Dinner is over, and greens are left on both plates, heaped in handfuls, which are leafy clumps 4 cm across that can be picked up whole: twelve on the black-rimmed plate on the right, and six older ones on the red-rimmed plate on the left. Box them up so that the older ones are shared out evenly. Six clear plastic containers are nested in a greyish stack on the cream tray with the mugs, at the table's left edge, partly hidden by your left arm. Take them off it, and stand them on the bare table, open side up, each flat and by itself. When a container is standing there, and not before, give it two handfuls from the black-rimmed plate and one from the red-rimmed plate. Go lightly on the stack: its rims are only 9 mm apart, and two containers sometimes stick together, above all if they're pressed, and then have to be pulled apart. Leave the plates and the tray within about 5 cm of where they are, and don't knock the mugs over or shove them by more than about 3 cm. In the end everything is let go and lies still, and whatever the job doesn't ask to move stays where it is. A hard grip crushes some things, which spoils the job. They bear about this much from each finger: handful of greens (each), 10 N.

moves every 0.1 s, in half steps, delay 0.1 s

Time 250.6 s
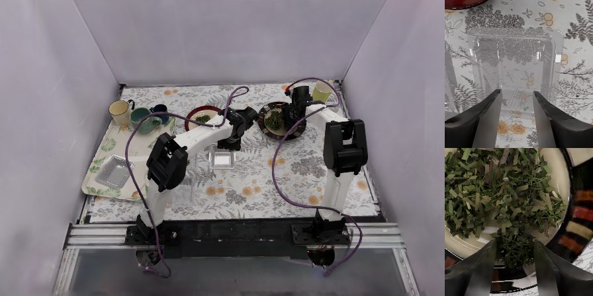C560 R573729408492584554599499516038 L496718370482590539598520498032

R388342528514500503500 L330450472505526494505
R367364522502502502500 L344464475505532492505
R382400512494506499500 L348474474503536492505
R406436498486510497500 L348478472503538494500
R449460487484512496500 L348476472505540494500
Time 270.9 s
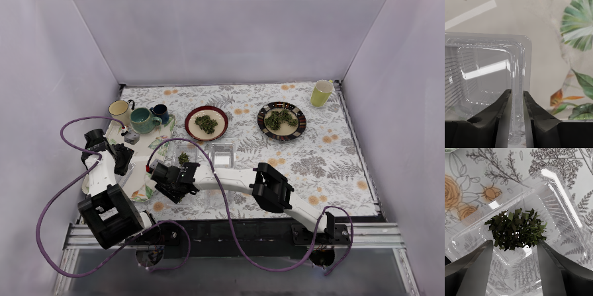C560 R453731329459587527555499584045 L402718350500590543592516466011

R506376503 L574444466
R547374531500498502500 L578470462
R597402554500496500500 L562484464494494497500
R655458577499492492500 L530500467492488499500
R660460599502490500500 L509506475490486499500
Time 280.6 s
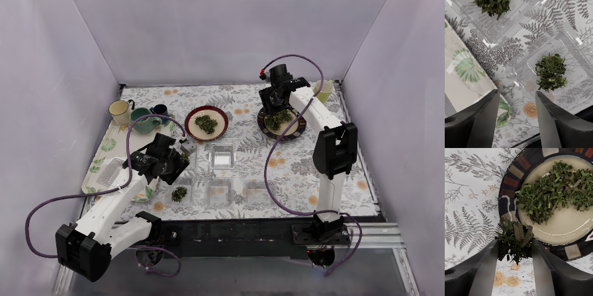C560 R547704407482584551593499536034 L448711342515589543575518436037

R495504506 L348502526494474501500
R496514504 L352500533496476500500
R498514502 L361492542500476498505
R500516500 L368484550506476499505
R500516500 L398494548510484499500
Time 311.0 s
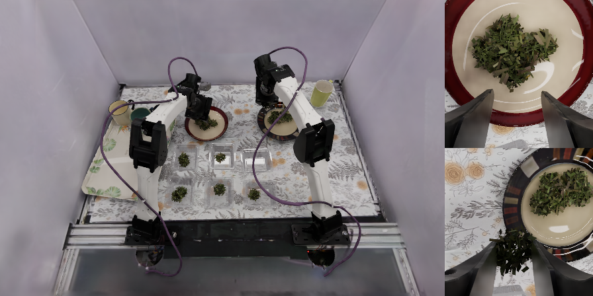C560 R543703418505584553600498493033 L475723412525588541594489467049

R502486504 L504494504
L504492504
R504516498 L504494502
R504522498494502497500
R504522498494502497500
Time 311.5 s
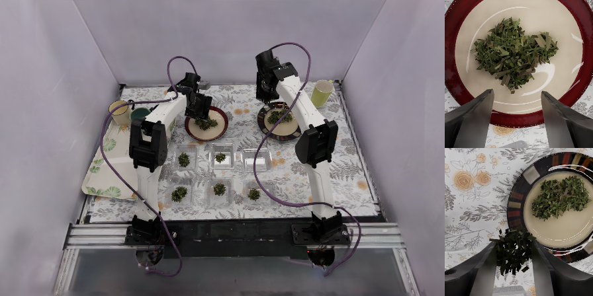C560 R543697419503582558600500494033 L475722413525587542594489467049

R504520498494502497500
R502520498494500497500
R502520496494500497500
R502520496494500497500
R502520496494500497500
R502518498
R502516498
R502514498
R500506496
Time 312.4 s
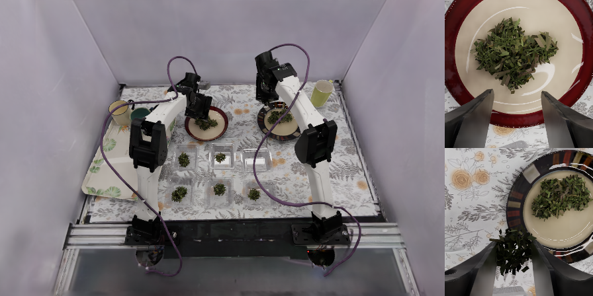C560 R543699419504582556600500494033 L475722413525587542594489467049

hold
R500496498
R502494500
R502494500
R500494500
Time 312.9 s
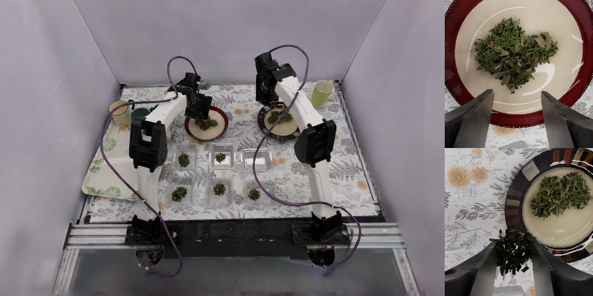C560 R543701418504583555600499494033 L475722413525587542594489467049

R498494502
R498494502
R489498491502496500500
R478502480500492500500
R447510450498478500500
R415500427502466502500
R383484407507454507500
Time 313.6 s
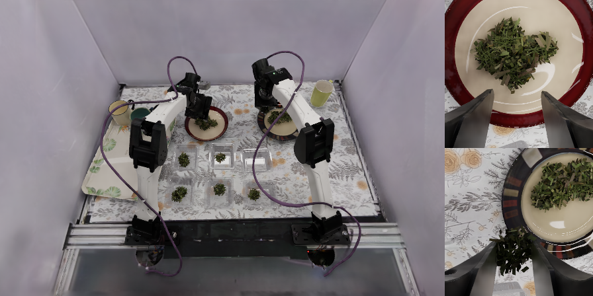C560 R543707415506587550600495496033 L475722413525587542594489467049

R367474404511448511500
R363478405511446513500
R369492406507446511500
R372504402503446510500
R374510398501446508500
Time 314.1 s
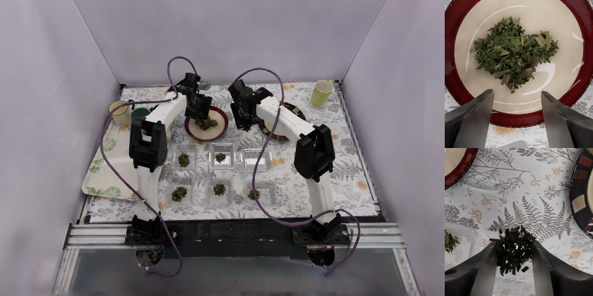C560 R521711393492589546596495527033 L475723413525588541594489467049

R376508396499448510500
R378504397501448510500
R402516419501458512500
R426538440501468510500
R457558469501482510500
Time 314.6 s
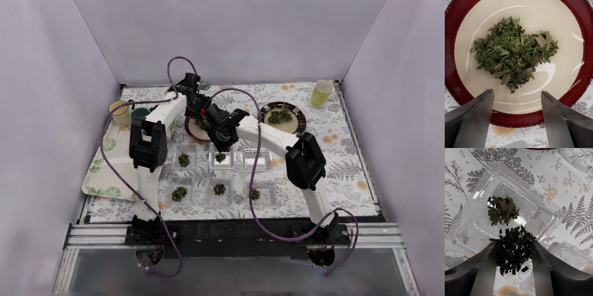C560 R497719370478591535580497560033 L475723413525588541594489467049

R475568493503492510500
R481558506505496511500
R479546510505498511500
R479526510505498511500
R483516508503498508500
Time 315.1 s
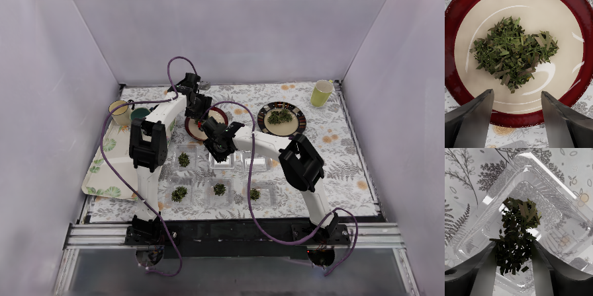C560 R495730367475590534577498564033 L475723413525588541594489467049

R487512505501498506514
R490510501502498504512
R492510499500498504509
R492510499
R496492500
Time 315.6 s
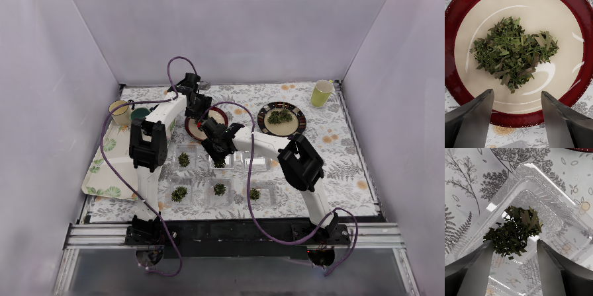C560 R494730368473589536577498564045 L475723413525588541594489467049

R496474500
R500426500
R502378502
R541372530502498502500 L500516504503500506500
R589390554502496502500 L499532508506500515500
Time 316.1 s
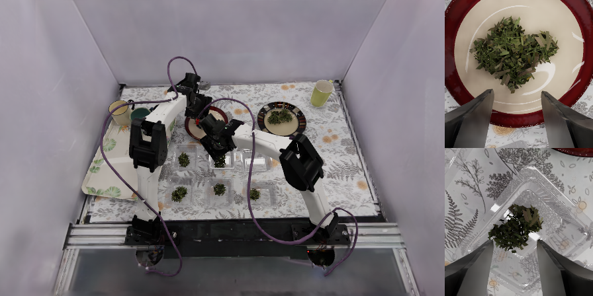C560 R493726368472590535576499564045 L475723413525588541594489467049

R643436571500494500500 L499546510508500519500
R666456586500494500500 L503552514508500519500
R662468581502488502500 L503554514507500513500
R645472578504484504500 L497560514505500511500
R635472575505480507500 L493562511501500506500
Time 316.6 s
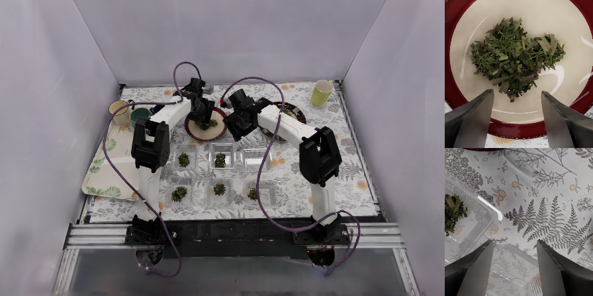C560 R518717386472589535577500563045 L476729413519588544594496467049

R631470578507478507500 L495556512
R632470580509478507504 L497540512
R632472584507478507500 L497528510
R627476588507478509505 L497520508502502504495
R628488586503478506500 L495520508502502504495
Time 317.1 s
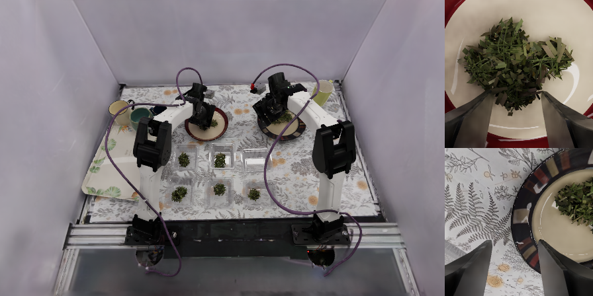C560 R547715404468587537574499567048 L476734413518588544594497467049

R621498573499478506500 L495520506500502504494
R614500566497478506500 L496520502500502504494
R584516547497480506500 L496516500498500502495
R557532530495484506500 L498506500500500502494
R522538504493486507500 L498502500500500502494
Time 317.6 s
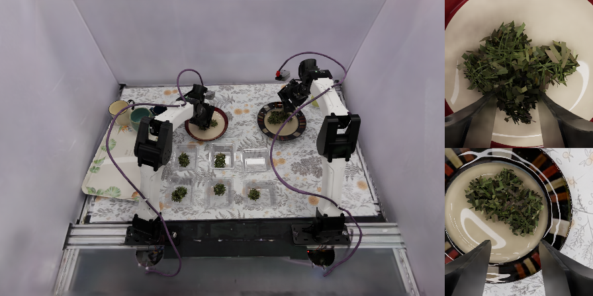C560 R572718423465586537569497572050 L476737414517588545594499466040

R502528500495490508500 L498502500500500502495
R490506499499492508500 L498502500500500502494
R494492499501496506500 L498502500500500502494
R494490499501498506500 L498502500500500500495
R496490500501498506500 L498502500500498500495
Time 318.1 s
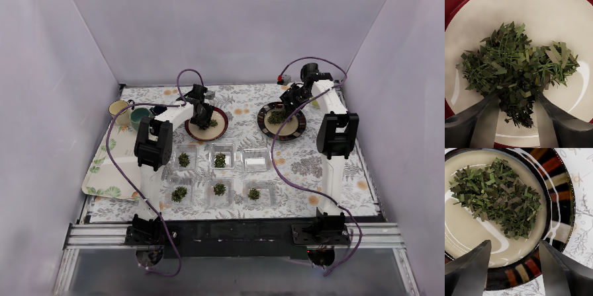C560 R574724423463587533566500575050 L476737414517588545594499466034

R494490497501498506500 L498502500500498500507
R494490497501498506500 L498500500
R496492498
R498490498
R500490498 L500484502502500498500
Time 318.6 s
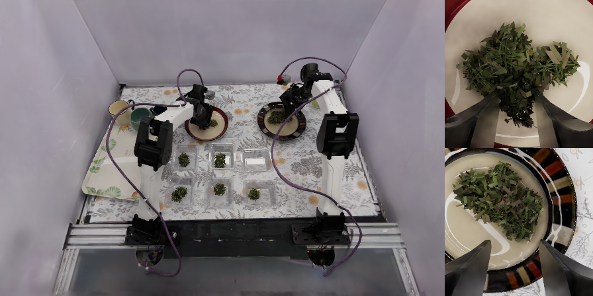C560 R573724423461586533566501575050 L475736414517588545594499466034

R504492498 L502468504506500499500
R504492498 L501432506513500495500
R504490500 L503394508521500492500
R502488502 L518356504527500491500
R500488502 L534320502534500487500
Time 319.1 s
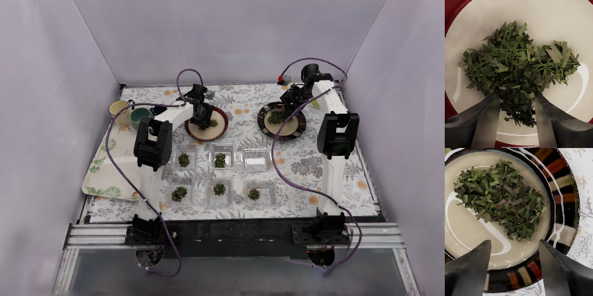C560 R573724422460586532566502575050 L475735414517587546594500466032

R500488502 L564336485523500490507
R500500500500500500500 L500500500500500500500
L500500500500500500500
L482520500496498500507
L484496502
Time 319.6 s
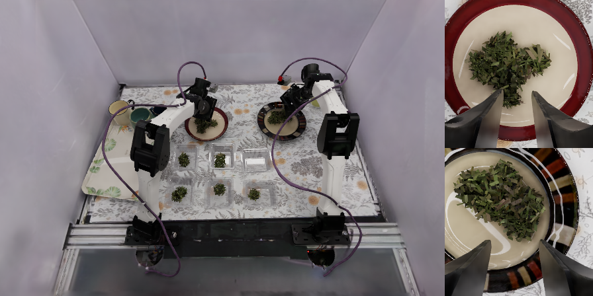C560 R573724423460586533566502575050 L479724414517583553594503466029

L497470508506500497500
L503470506507502495507
L503470506507502495500
L503470506507502495500
L503470506507502495507
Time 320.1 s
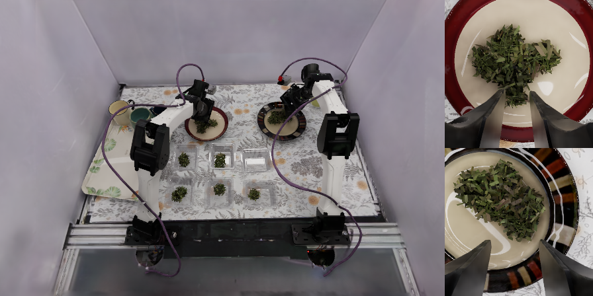C560 R573724423460586533566502575050 L477726413516584552594503467025

L501472506506502497500
L501472506506500497500
L501474506504500496507
L502478504
L504486504
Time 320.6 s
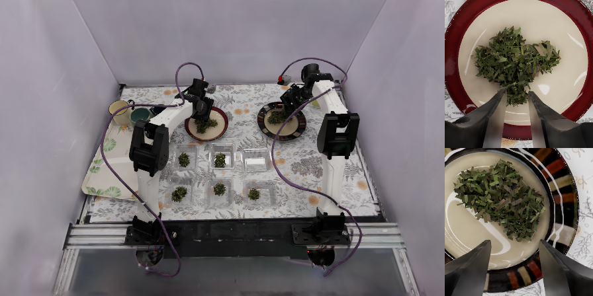C560 R573724423460586533566502575050 L477724414516583553594503467021

R500494500 L514454503507502493507
R500488502502500500500 L524418505513502487500
R500488502 L554416486505502488500
R500488502 L580428468495500493507
R500488502 L583462460486500499500
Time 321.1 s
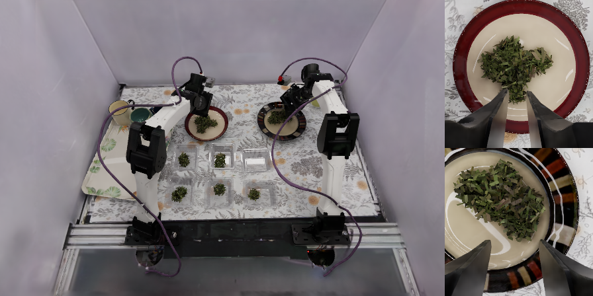C560 R573724423460586533566502575050 L479713415520579558594501466018

R500488502 L573504451479500504500
R500488502 L537542458477496508507
R500488502 L505560470477492510500
R500488502 L489560487481490510500
R500488502 L491556491485490508500
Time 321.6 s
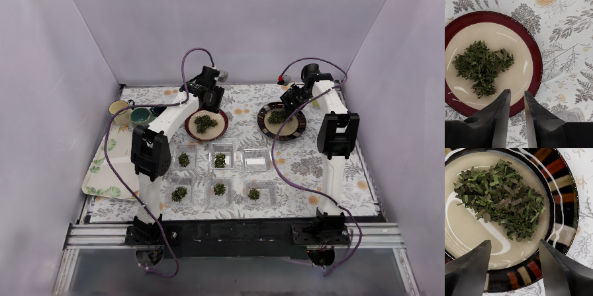C560 R573724423460586533566502575050 L491704410525579556592498462014

R500490502 L494552495487492507500
R500490502 L494550497487492507500
R500492500 L496546496487494507500
R500496498 L496532496491496505500
R500498498 L500508498
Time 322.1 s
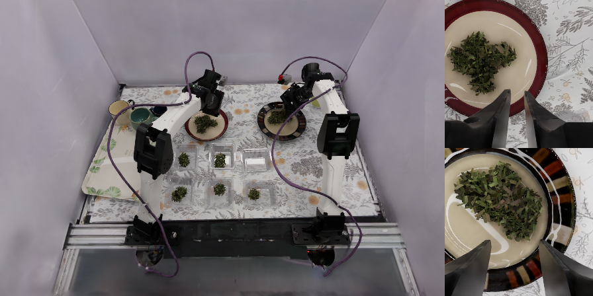C560 R573723423460585533566502575050 L490711409520583552594499465014

L504488500
L504484502
R500504498 L506484501
R500504498 L506484501
R500504498 L504486500
R500504498 L502488502
R500504500 L502488502
R500504498 L502488502
R500504500 L502488500
R500504500 L486492501500500498514
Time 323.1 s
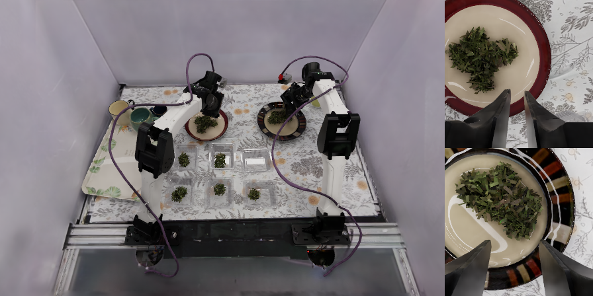C560 R573722423460585534566501575050 L490712409519584551594499466014

R500504500 L472494501498500500507
L440508500492500501530
L406526498485500506523
L402552498483502506523
L414576491481504506506
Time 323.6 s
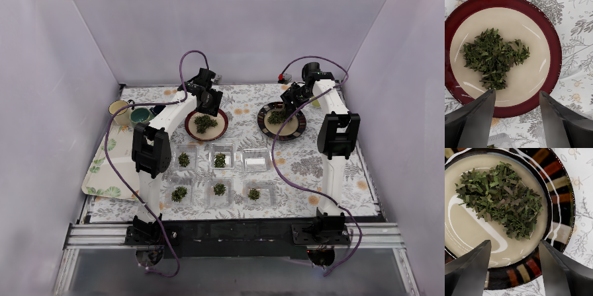C560 R573722423460585534566501575050 L482710412518584552595499469047

L456582483483508504500
L487572489490510501500
L503550494494510499500
L502540496496508500500
L501536494494508499500
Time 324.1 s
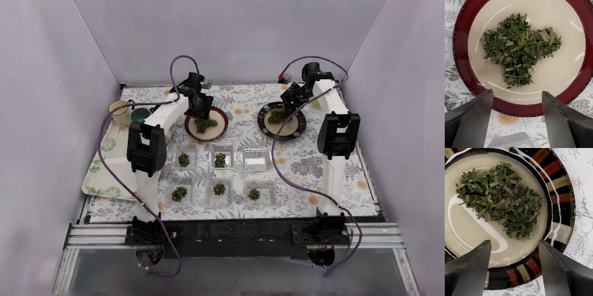C560 R573722423460585534566501575050 L474717411516586548595500469051

L501538490492508501500
L499538488492508501500
L499538488490506501500
L499536488492506501500
L499528492494504501500
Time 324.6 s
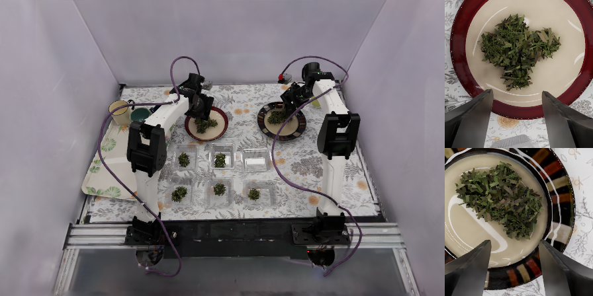C560 R573722423460585534566501575050 L475718411517586548595500467051

L497524494494502501500
L496516498
L498510502
L498508502
L498502502
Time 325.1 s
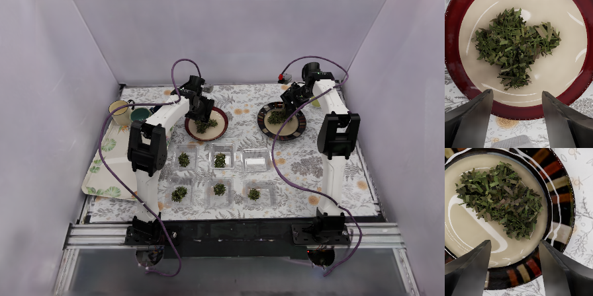C560 R573722423460585534566501575050 L475722410517587545594499466051

L498498502
L498494502
L498494502
L498494502
L500494502
L500494502
L500494502
L500496502
L500496502
R502516500 L500496502
R502530500 L500496502
R504552502 L500496502
R506572503
R506574503
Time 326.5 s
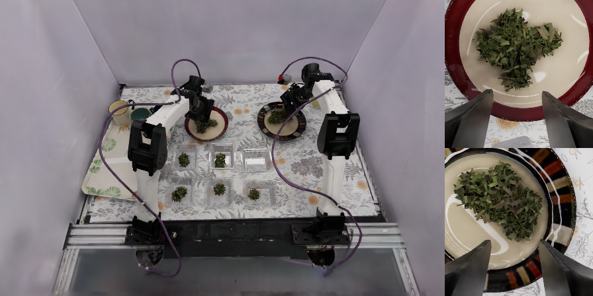C560 R573724423460585533566502575050 L474722410517587545594499466051

R505568507
R505558509
R503554508
R501550506
R502548504
